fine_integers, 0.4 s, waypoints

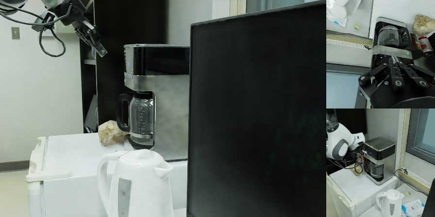R 651 33 341, 63 2 -78, -5 100 -1, 1. Camera 342 -878 344, 48 86 -18, 87 -49 0
65107,3301,34128,-676,24633,36,53

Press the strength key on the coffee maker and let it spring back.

66356,3743,34566,-610,24496,92,34
